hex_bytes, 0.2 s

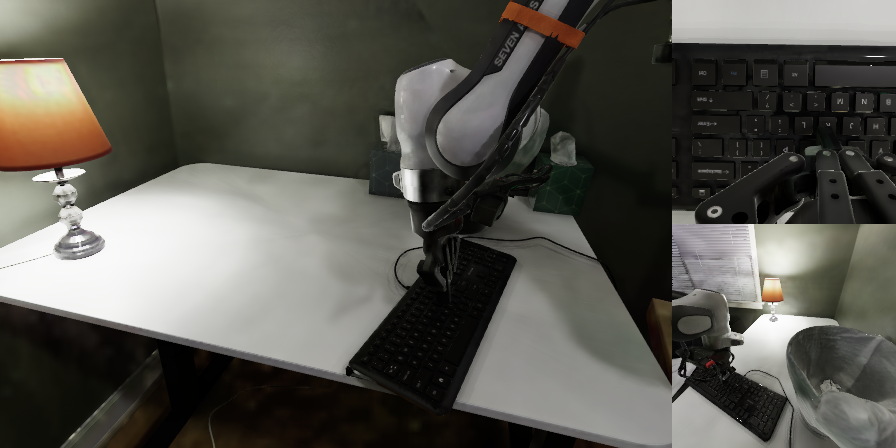R 174 377 534, 17 98 -10, -52 0 -85, 0. Camera 420, 0 43 90, 100 -1 0

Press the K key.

7FD807862800800800FFF
